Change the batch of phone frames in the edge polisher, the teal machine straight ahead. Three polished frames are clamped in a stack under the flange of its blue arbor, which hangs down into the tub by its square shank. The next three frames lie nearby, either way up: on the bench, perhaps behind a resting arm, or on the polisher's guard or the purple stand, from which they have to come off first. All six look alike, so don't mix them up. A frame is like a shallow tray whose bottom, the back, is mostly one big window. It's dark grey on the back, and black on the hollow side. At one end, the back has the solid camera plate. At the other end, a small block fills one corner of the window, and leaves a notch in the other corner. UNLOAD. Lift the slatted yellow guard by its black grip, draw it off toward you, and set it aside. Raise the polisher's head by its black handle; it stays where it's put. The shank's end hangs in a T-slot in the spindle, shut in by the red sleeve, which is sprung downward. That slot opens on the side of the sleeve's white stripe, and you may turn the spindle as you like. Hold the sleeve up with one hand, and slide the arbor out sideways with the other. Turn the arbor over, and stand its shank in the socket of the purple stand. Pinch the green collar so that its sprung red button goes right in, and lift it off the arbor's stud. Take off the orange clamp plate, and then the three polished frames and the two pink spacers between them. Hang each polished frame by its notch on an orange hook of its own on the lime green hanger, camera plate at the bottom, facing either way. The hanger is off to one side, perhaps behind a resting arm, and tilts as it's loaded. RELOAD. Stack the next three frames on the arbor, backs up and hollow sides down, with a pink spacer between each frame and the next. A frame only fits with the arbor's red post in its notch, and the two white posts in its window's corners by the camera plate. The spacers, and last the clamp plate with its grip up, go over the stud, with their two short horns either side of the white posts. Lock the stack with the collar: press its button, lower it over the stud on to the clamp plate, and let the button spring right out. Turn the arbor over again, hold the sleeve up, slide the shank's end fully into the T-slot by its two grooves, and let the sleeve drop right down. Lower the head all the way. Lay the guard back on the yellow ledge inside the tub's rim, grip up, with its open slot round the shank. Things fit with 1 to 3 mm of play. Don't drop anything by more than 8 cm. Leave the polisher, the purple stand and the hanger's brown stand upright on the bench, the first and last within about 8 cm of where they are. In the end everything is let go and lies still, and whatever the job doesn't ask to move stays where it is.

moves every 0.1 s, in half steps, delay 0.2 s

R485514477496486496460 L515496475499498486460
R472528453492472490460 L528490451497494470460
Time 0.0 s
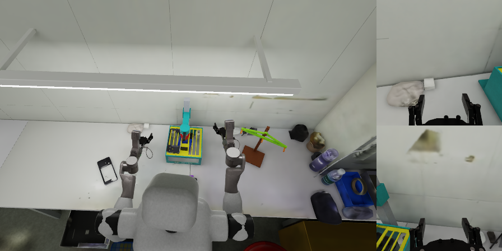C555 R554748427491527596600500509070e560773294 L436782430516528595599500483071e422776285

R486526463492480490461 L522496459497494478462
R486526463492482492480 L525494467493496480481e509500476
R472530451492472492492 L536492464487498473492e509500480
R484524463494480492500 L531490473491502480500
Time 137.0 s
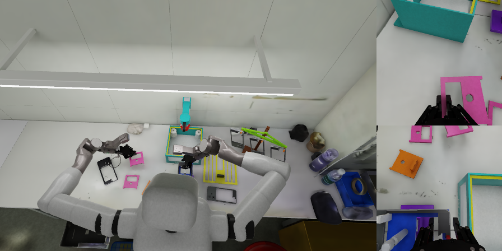C555 R495777373449586502503499600036e599706332 L425790397569571517525499403008e365720308

R498454504 L541474488
R514466505502498502500 L541474488502504500493
R532466503500498504500 L551468484500506500493
R540462508502498504500 L565458479500508498493
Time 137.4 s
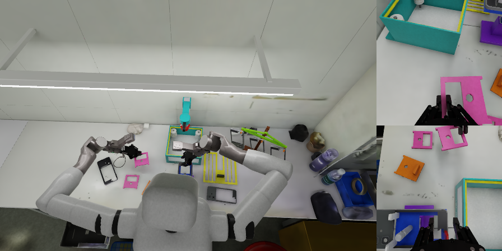C555 R495768373448586502503499600036e600702332 L434785394570570514521498402008e365719307

R526474505 L543472488
R538498506502498504500 L545474486500506498493
R556518503500496508500 L553468484500506500493
R572528505498496508500e538524448 L565460479500508498493
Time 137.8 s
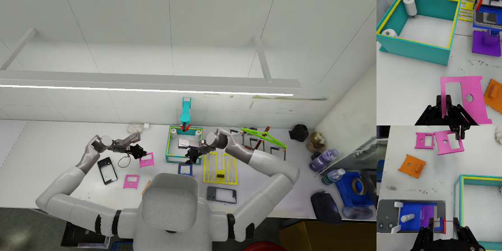C555 R502762374446584501499498600036e605701326 L443779390570570511518497402008e365718308

R550520504 L545470486502506498493
R548518504500500506500 L545474486502506500493
R558520503500496508500 L555470483500506500493
R576530505498498506500 L567460479500508498493
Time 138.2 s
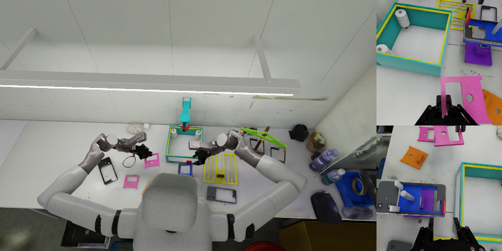C555 R513766374441581500496497600036e610704318 L453773386571570508514496401008e366718310

R550520506 L545472486
R550520504498498504500 L547474484502504498493
R558522503500494508500 L555472479500506498493
R574530507500498506500 L567466475500508498493
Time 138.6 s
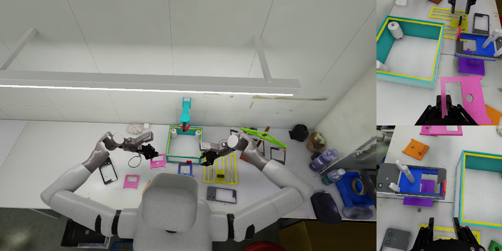C555 R524770375438578497492497600036e614705312 L463767383571570505511496401008e367719313

R550520504498500504500 L545476486
R550520504498498504500 L547480484502506500493
R560522501500494508500 L557478479502508500493
R574530505498496506500 L571472471502510500493
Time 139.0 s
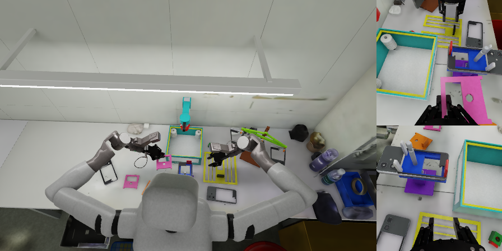C555 R534774375435576496490497599036e615706308 L472763379572570502508495400008e369720317

R552522504 L549480482
R520510503 L551484480504506500493e523520525
L557486477504506500493e527524531
L565486469502508498493
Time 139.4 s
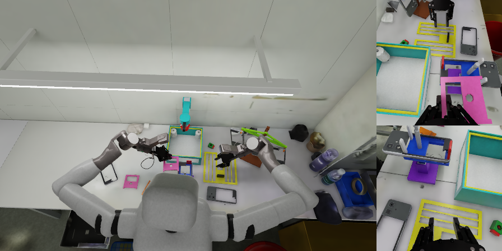C555 R545778376433574494487497599036e616708306 L483759375571570500504497400008e374722323

L549490480
L539498482502506500493
L533502486504506500493
L529506487
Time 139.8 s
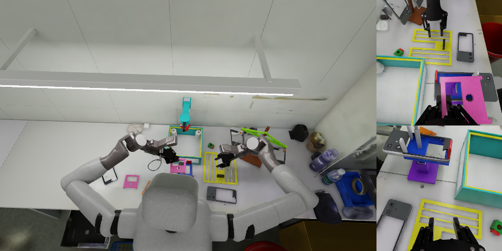C555 R545778376433574494487497599036e616708306 L493757371571570498500498400008e378726328

L526506489
L522508489500502502493
L518506489
L516504491
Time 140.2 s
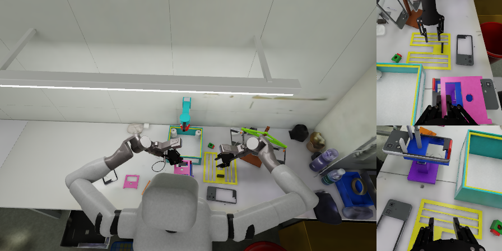C555 R545778376433574494487497599036e616708306 L498758369571570498498499400008e381727330

L516502493502502500493
Re500486502 L518504491e506492510
Re500486502 L514504493e504490508
R502496504 L506502496
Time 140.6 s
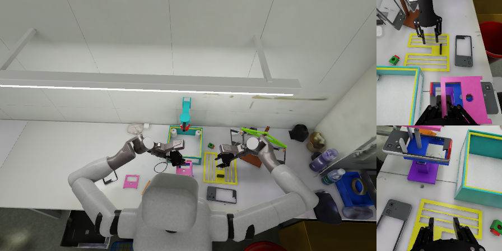C555 R545779375432573493488498599036e616707306 L501759367571571498498499400008e383727332

R500496502 L504500498
hold
hold
hold
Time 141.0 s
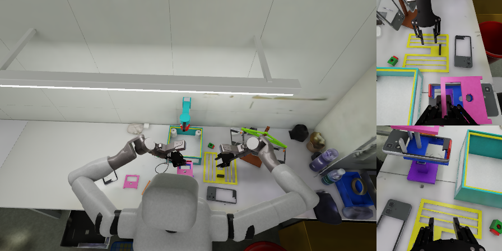C555 R545778376433574494488497599036e616706307 L501759367571571498497499400008e383727333

hold
hold
hold
L500504500500502500493
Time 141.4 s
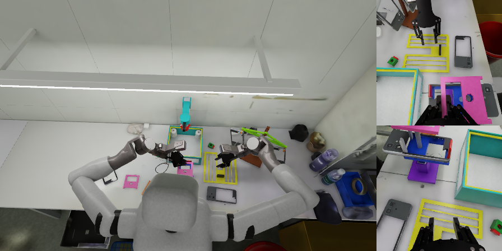C555 R545778376433574494488497599036e616706307 L502759367571571498497499400008e383727333

L500510500
L500508500
hold
L498510500
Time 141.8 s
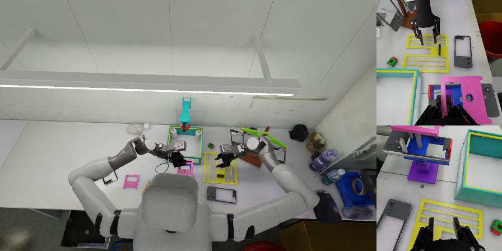C555 R545778376433574494488497599036e616706307 L502760367571571497496500400008e383727333

L498518500
L498532502
L496540504
L496538500
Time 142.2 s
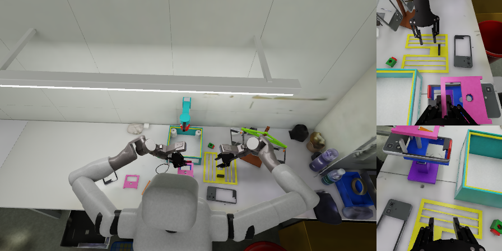C555 R545778376433574494488497599036e616706307 L502762367571570497496500400008e383727332

L496530500
L496530500
L496530502
L496528500
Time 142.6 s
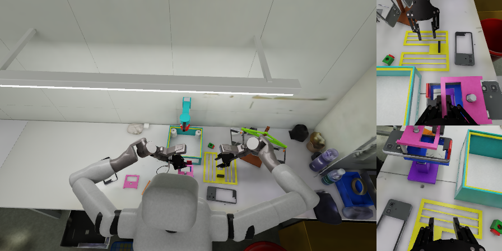C555 R545778376433574494488497599036e616706307 L502768367571570497496500400008e383729331

L496518502
L496516500
L496516502
L496518500
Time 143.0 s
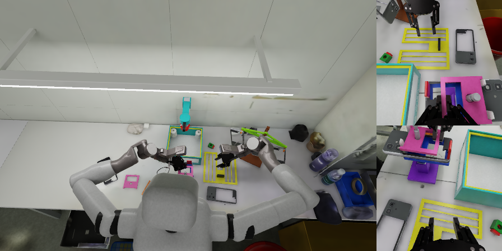C555 R545778376433574494488497599036e616706307 L502772367571570497496500400008e383731331

L496518502
L496518502
L496514502
L498508500
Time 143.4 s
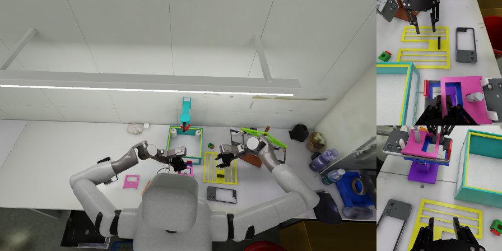C555 R545778376433574494488497599036e616706307 L502775367571570497496500400008e383731330

L498504500
L498504500
L498504500
L498504500
L498504500
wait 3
L498502500500502500514
L496500500500502500506
L496498500500500500511
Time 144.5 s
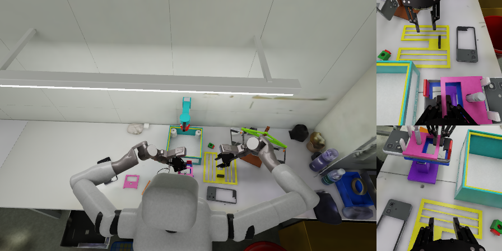C555 R545778376433574494488497599036e616706307 L502776367571570497496500400010e383732330

L496494502500500498506
L500456502500500498505
L502420502
L476420509508508504500
